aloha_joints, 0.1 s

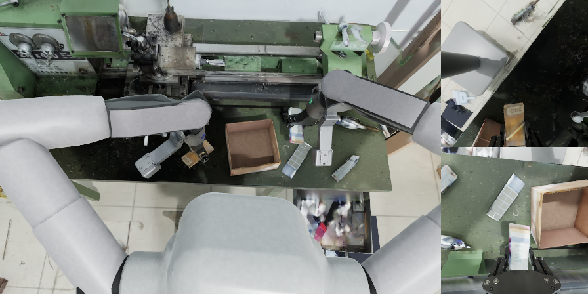R joints 123 43 -138 -104 -12 -36 44, 412 -176 134, 13 11 -99, -6 99 10, 34. L joints -113 36 121 -113 34 -62 -41, 315 115 135, 0 0 -100, 76 64 0, 37. Camera 61 39 971, 31 1 -95, 4 -100 0
[-1.976, 0.629, 2.104, -1.977, 0.588, -1.075, -0.722, 0.53, 2.146, 0.749, -2.412, -1.820, -0.215, -0.627, 0.763, 0.49]

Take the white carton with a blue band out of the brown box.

[-1.976, 0.629, 2.104, -1.977, 0.588, -1.075, -0.722, 0.36, 2.075, 0.901, -2.430, -1.811, -0.090, -0.386, 0.891, 0.33]
